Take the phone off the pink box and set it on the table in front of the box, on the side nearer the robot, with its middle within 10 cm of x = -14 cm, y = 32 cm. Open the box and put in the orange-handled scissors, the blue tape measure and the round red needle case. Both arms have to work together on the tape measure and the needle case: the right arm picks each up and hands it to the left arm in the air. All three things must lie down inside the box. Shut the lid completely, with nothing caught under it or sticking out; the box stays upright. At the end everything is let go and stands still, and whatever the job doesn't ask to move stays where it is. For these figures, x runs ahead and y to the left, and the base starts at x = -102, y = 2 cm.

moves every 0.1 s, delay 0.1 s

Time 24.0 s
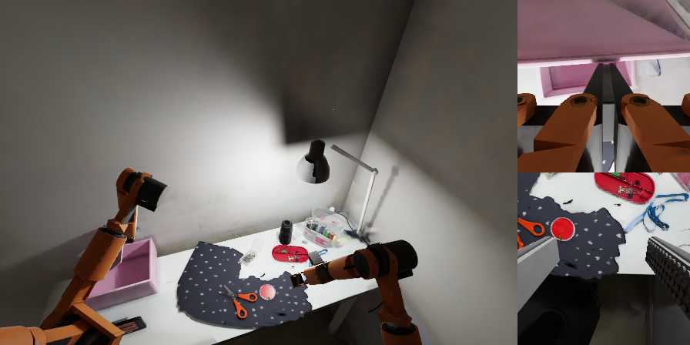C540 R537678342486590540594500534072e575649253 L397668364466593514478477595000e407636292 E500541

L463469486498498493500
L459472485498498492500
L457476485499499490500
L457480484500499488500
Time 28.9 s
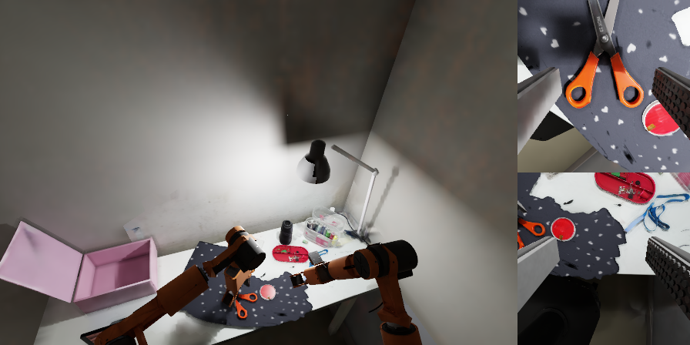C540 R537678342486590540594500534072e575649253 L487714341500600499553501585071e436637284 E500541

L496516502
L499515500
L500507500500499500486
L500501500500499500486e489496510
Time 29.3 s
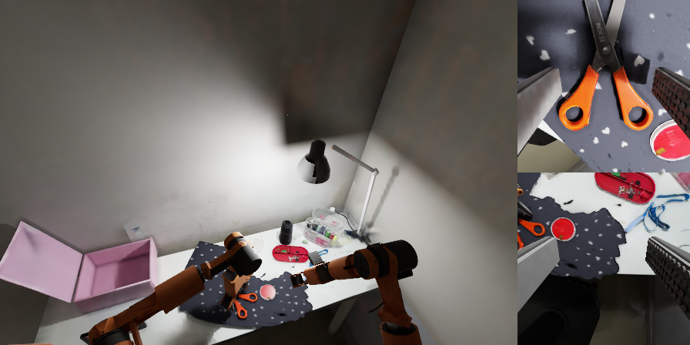C540 R537678342486590540594500534072e575649253 L485720341499600499552501585070e432636287 E500541

L500498500500500500476e486495512
L498496501501501500487
L500497501501500500481
L500499500500500500489
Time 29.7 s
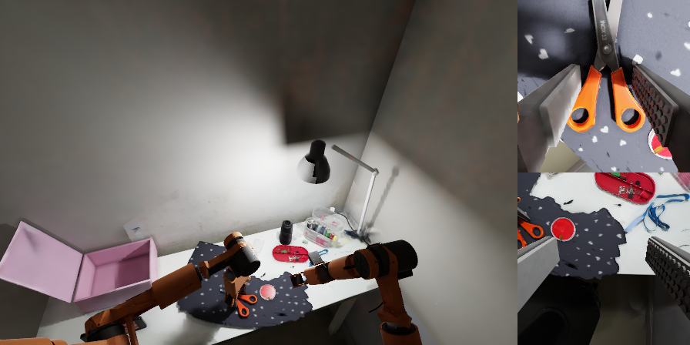C540 R537678342486590540594500534072e575649253 L486719342500600500552500585041e429636290 E500541

L500499500500500500479e497497505
L500499500500500500487e496497505
L499499501500500500489
L500499500500500500490
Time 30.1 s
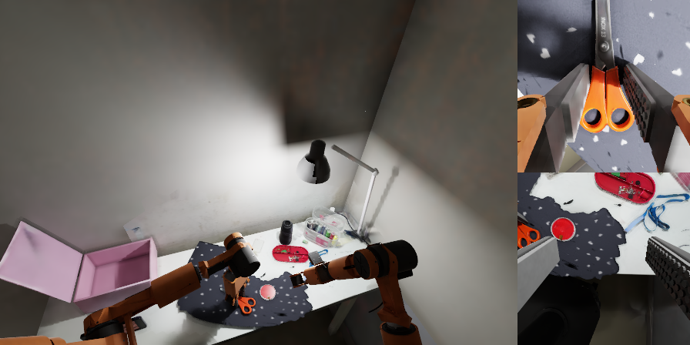C540 R537678342486590540594500534072e575649253 L485719341500600500552500585029e427635290 E500541

L500499500500500500490
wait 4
L496483500
L492466500500498500490
L472464503500493500490
L454468504500490500490
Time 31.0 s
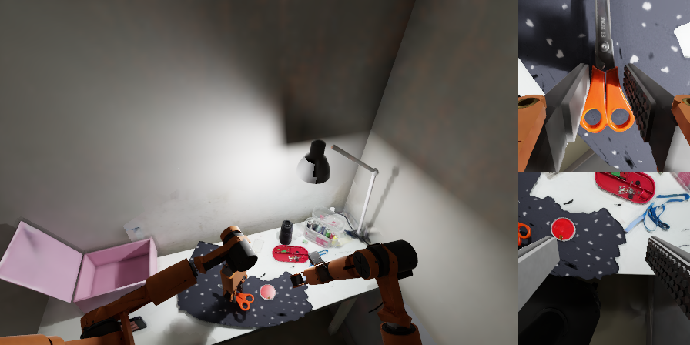C540 R537678342486590540594500534072e575649253 L482711342500600500550500587029e424635291 E500541

L444473505500488501490
L444474505500487501490
L443475505500487500490
Re505500503 L442476505500488500490
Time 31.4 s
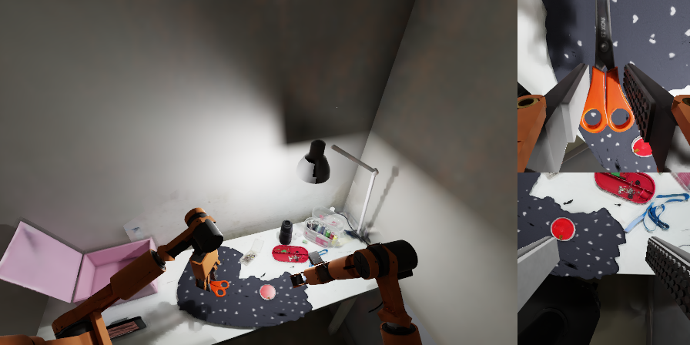C540 R537678342486590540594500534072e576649253 L460698345499600500534500594029e411637290 E500541

Re506500503 L441481504500489500490
L440485505500489500490
L438491505500489500490
L438496505500490500490
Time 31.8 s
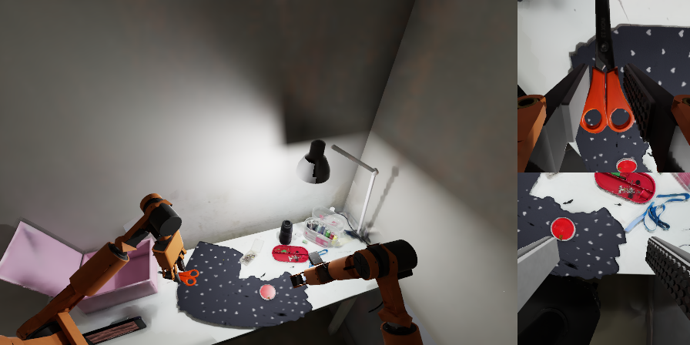C540 R537678341486590540594500534072e577650254 L436691348500600500517500599029e397638289 E500541

L438499504499490501490e473499489
L438499505500490501490e475498490
L438499505500491500490
L437499505500491500490
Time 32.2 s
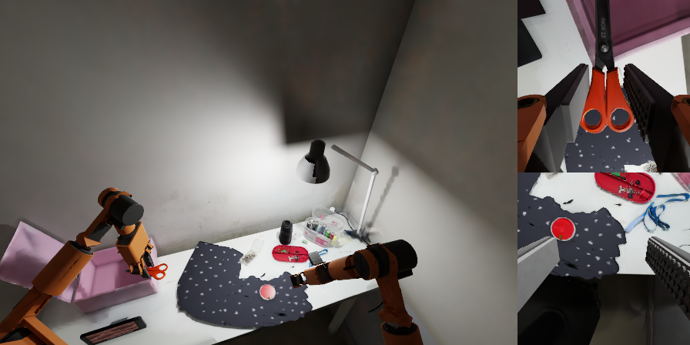C540 R537678341486590540594500534072e577650254 L410691351499600500503500600029e384637285 E500541

L438499505500490500490
L438499505500490500490
L451514504500493500490
L463529503500495500490e493501490
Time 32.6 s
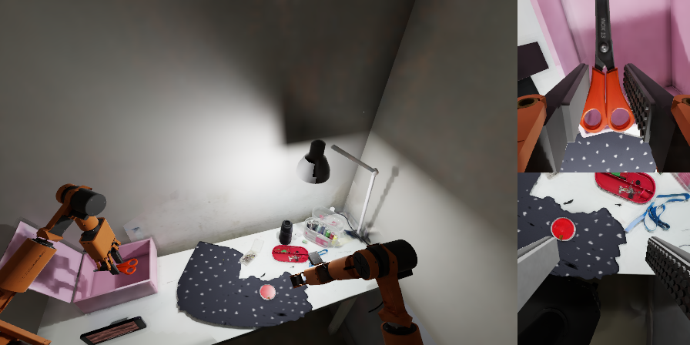C540 R537678341486590540594500534072e577650254 L384692354499600500489500599029e372634282 E500541

R490512502499501500500 L481542501500497500490e505507489
R480525504498502499500 L495549500
R471536505497502499500 L501543498
R466542506497503499500e487497502 L500534499
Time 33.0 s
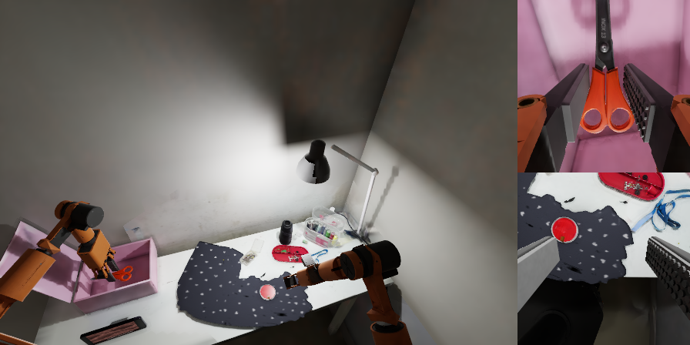C540 R532685343487591538595500532072e574649253 L377709354500600500485500599029e372636279 E500541

R464544505497503499500e487495506 L500524499
R465543506497503499500 L500517499
R469537506497502499500 L500508500500500500518
R473531505498502499500 L500502500500500500518
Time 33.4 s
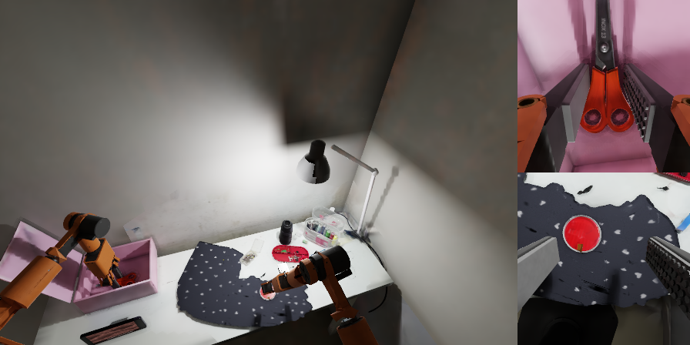C540 R518704345490594534596500527072e568648255 L377718354500600500485500599030e373637277 E500541

R486515503 L500499500500500500515
R496502500e503499505
R500499500e506500505
hold
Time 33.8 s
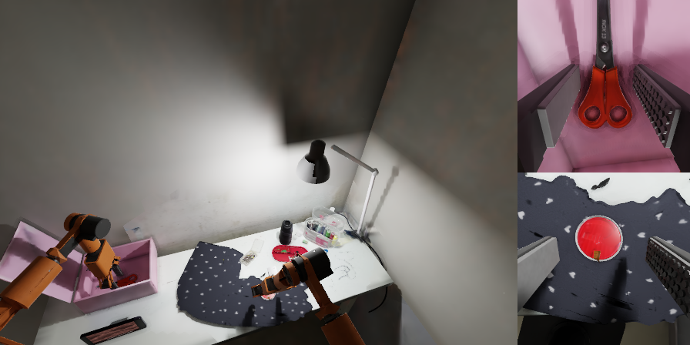C540 R512711346491594533597500525072e564646257 L377719354500600500485500599045e373637277 E500541

hold
hold
R496508506 L501485500
R494515512 L500471500
R495515511 L500458500
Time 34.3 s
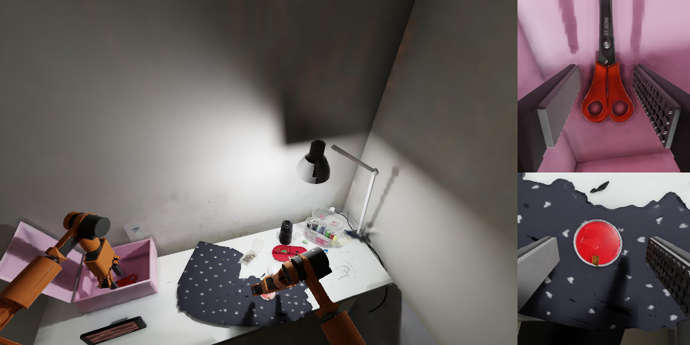C540 R512713348491594533597500525072e565646259 L378715354500600499486501599045e373637278 E500541

R496513508e505497512 L500450500
R498513503e508499510 L500454501
R500512502 L499462501
R500506501500499500474 L499479501
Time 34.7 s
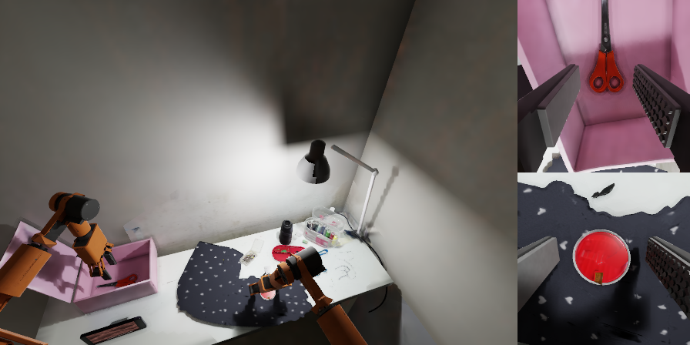C540 R510718351491594533597500526072e566645263 L378697354500600499486501599045e371635280 E500541

R500501500500499500474 L500494500e504500502
R500500500500500500480 Le505501500
R500499500500500500492
R500499500500500500492
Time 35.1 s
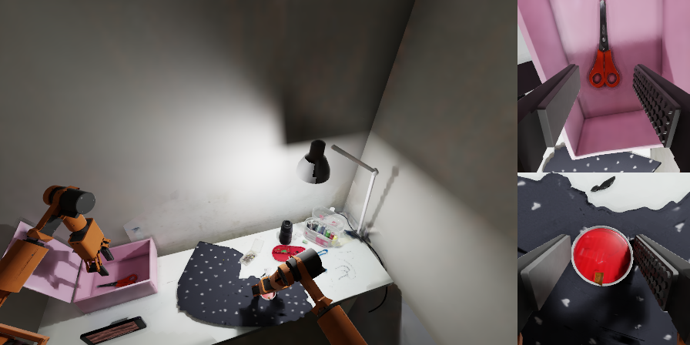C540 R510720350491594533597500526054e566645263 L378693354500600500486500599045e371634282 E500541

R500499500500500500492
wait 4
R499481500 L515494498501501492528
R498462500500500502490 L530488495501502484528
R487453498498502513490 L542483493502502477520
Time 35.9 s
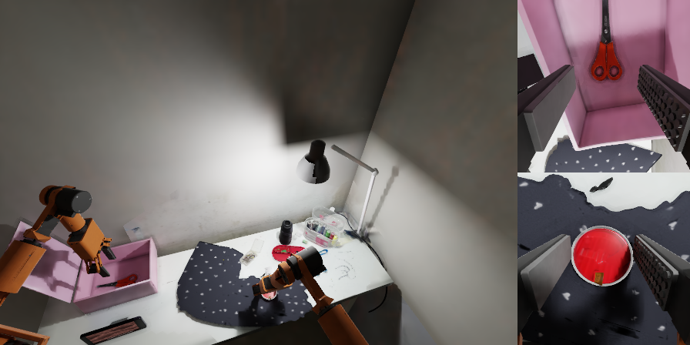C540 R510715350491594532597500526054e567645263 L381692353507600500487501599059e372634281 E500541

R476451494496504524490 L549479492502502472505
R471457492496505529490e516507488 L552478492502502471500
R470465491496505530490e517508484 L552478492503502472500
R470469492495504531490 L552478491503502471500
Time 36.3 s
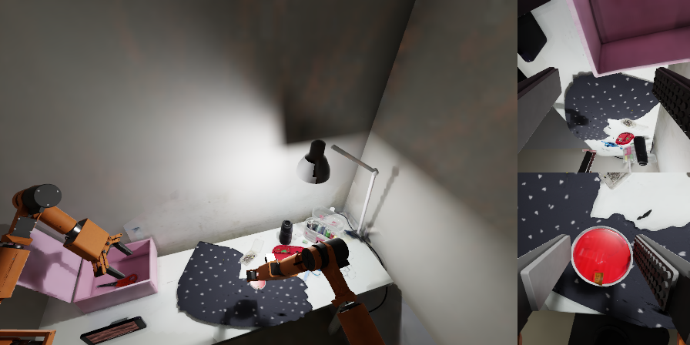C540 R499695348460587531592535520054e570647259 L402683350545589501491503600071e376637278 E500541

R469468491495505532490 L553478491502502471500
R469467491495505532490 L552478491502502471500e526509495
R470468491495505531490 L552478491503503471500e528509495
R470466492495505531490 L552477491502502471500
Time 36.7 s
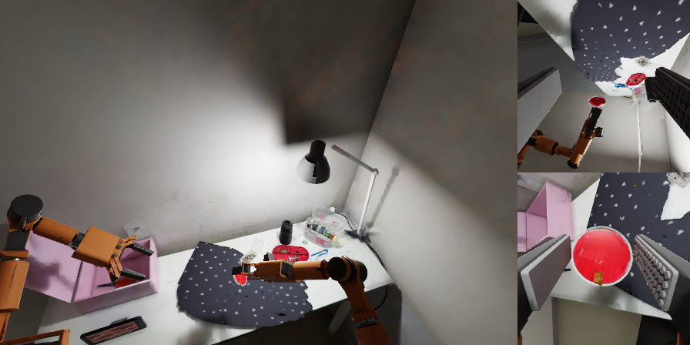C540 R486682345427561531567573512054e571649249 L424675345578562501496503600071e385641275 E500541

R469467491495505531490e494502475 L551477491502502471500
R469467492495505532490e492500477 L551477491502503471500
R470467491495505532490 L551476491502503472500
R473470492495504528490 L544479493502502475500
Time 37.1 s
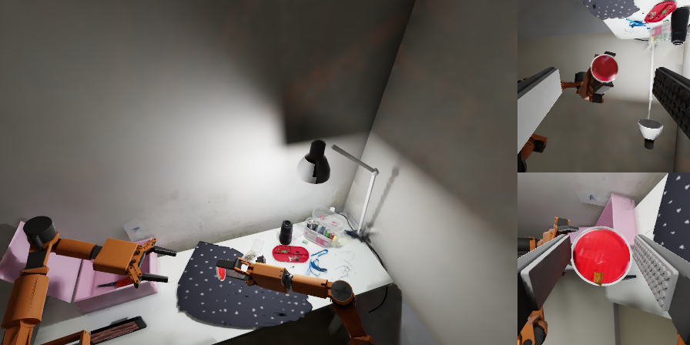C540 R473668342409524534527596505054e567650240 L445665340597524497502502600071e395644273 E500541

R476473494495504524490 L537483494501501479500
R487484497497502514490 L520491497500500489500
R496495499498501504490e502500500 L505497499500500497500
Re507502501
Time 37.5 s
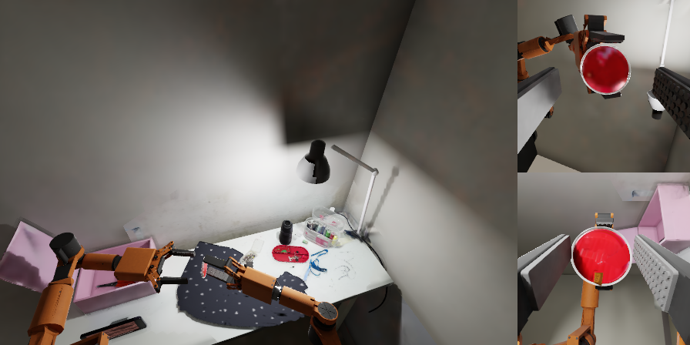C540 R465660340407500537500600499054e558647235 L458660337600501496504501600071e404646272 E500541

hold
hold
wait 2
L511499501
L522499501
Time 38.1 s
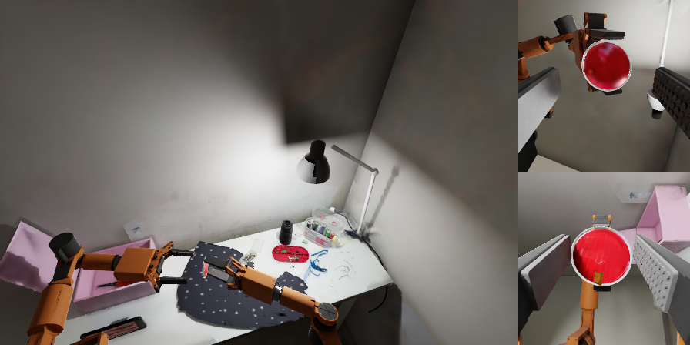C540 R465660340407501537501600499054e560648235 L458660337600501496504500600071e404646272 E500541

L524499501
L522500500
L512499500500500499474
L503499500500500499474
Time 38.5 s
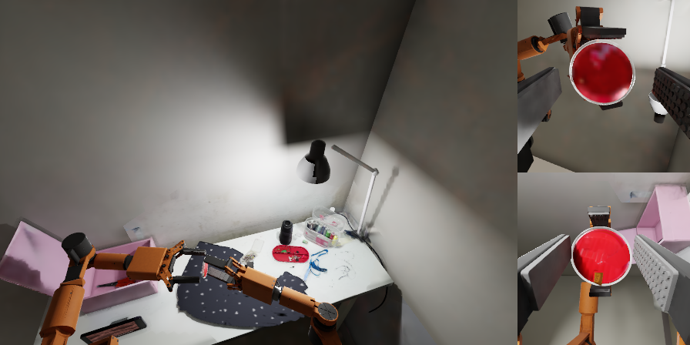C540 R465660340407501537501600499054e560648235 L467659338600500496504500600068e409646271 E500541

L500499500500500500480
L500500500500500500493
L500500500500500500493
L500499500500500500492
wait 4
R500499500501500500520
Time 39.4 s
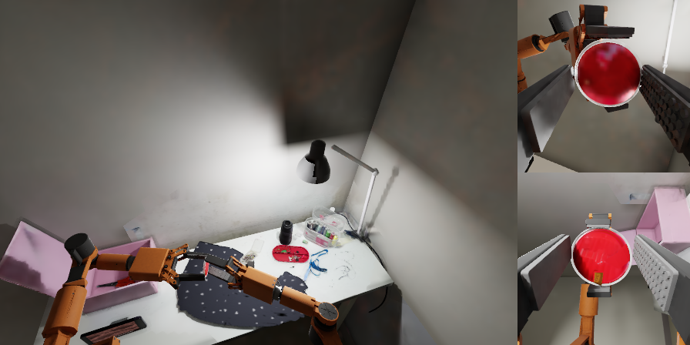C540 R465660341407501538501600499054e560648235 L467660337600500496504500600053e410646270 E500541

R500499500500500500520
R500500500500500500517
R500500500500500500507
hold
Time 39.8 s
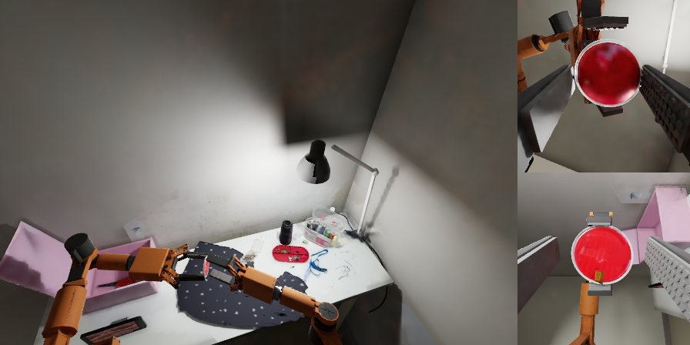C540 R465660340407501538501600499071e561648234 L467660337600500496504500600053e410646270 E500541

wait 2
R517501496500500499500 L482502502500499503490
R534502491500500498500 L464505503499499506490
R546514499498503487460 L456514509497497518490
R550523509497506476460 L456520515496495527490
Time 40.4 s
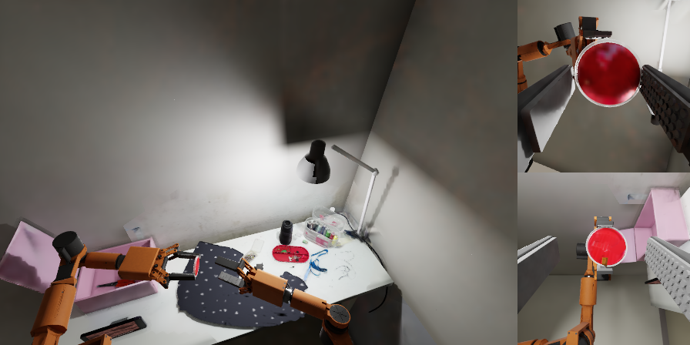C540 R474661338408505538505600498068e566650232 L458662339600508498502502600053e404646271 E500541

R550527515498507471467e541508504 L456522516496495530490
R548529517497507470485e532505513 L457523516495495531490
R548529518497507470500 L457523517495495531490
R549527519497507470500 L457522516495495530490
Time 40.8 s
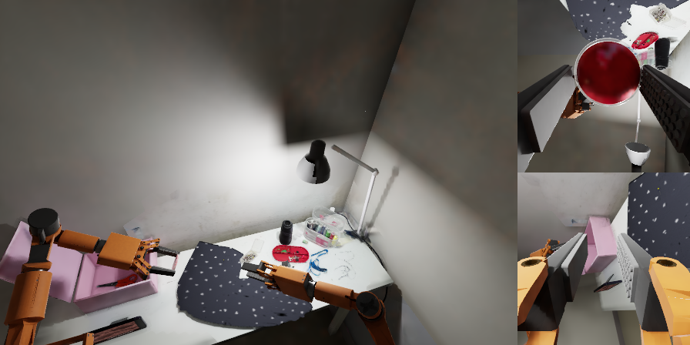C540 R495673344422543545543590488027e580653234 L440672346587550503493507599053e395644274 E500541

R548527519496506470500 L457522516496495530490
R548526519496506471500 L457522516496495531490
R548526519497507471500 L456522516495495531490
R548526518496507470500 L456521517495495530490
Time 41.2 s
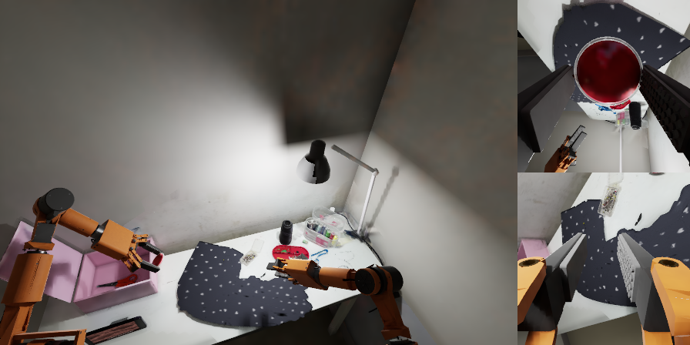C540 R516685350452575546575562477028e581652245 L422682353556583504481507598053e389641280 E500541

R547525518496507471500 L456520517495495530490
R547524519496507471500 L457520516495495531490
R546526518496507471500 L463529514496496526490
R545528518496506472500 L469538512497497521490
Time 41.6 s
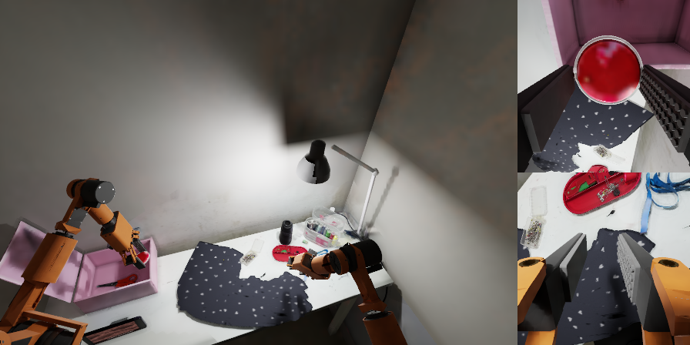C540 R536696357493590543590524465028e578649258 L404691361514599501472503596053e388636287 E500541

R529533512497504481500 L483546505498498512490
R514535507499502491500 L495551501500500504490
R505521501500500497500 L500544499
R502505500 L500535499e509504497
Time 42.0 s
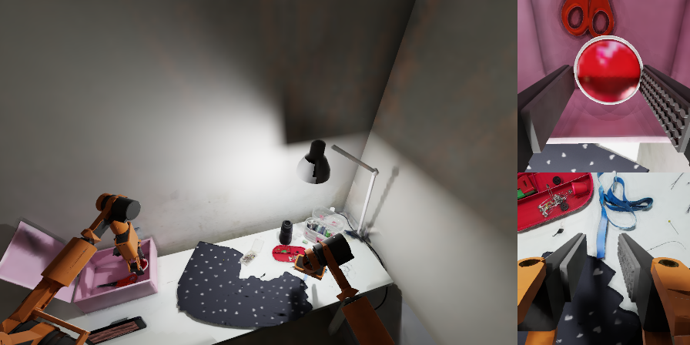C540 R547710361516591539591501460028e575646265 L397711363499600500469500595053e389636287 E500541

L500524500e508502499
L501517500
L500509500499500500514
L500502500500500500514
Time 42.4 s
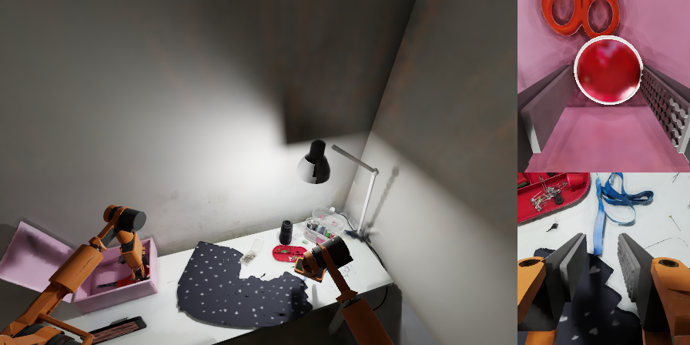C540 R547711360516591538592500460028e575646264 L398720363499600500469500595054e391638286 E500541

L500500500500500500511
hold
hold
hold
